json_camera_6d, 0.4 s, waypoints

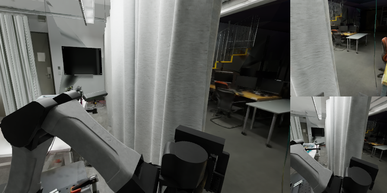R 159 191 406, 56 -18 81, 83 19 -53, 67. Camera 534, 3 -97 -25
{"arm": {"position": [0.159, 0.191, 0.406], "rotation": [0.063, -0.965, -0.256, 0.828, 0.194, -0.527], "gripper": 0.067}}

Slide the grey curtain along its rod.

{"arm": {"position": [0.139, 0.191, 0.393], "rotation": [0.056, -0.965, -0.256, 0.846, 0.182, -0.501], "gripper": 0.072}}
